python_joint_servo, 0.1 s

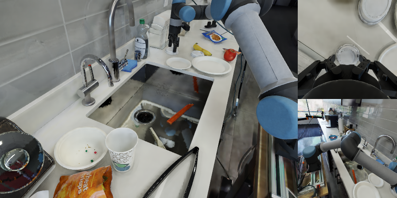R joints -227 -28 47 -109 -90 93, 673 -531 23, 1 0 -100, -64 76 0, 85. Camera 292 603 512, 33 -72 -61, -89 -46 5
arm.servo_j([-3.969, -0.492, 0.816, -1.897, -1.567, 1.615])
arm.gripper.move(0.085)

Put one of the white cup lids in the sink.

arm.servo_j([-3.967, -0.491, 0.823, -1.898, -1.567, 1.615])
